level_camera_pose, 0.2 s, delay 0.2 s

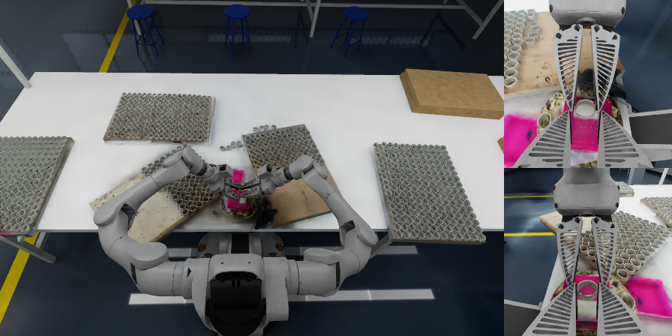R -14 1115 632, -79 62 -2, -2 1 100, 32. L -42 1127 631, 58 81 1, 2 -1 -100, 45. Camera 1261, 2 82 57, 100 -2 0
R496779408421562498498501600032 L490782408558581501502499400045

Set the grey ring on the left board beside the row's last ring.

R496779408421562498498501600028 L490782408559581501502499400037
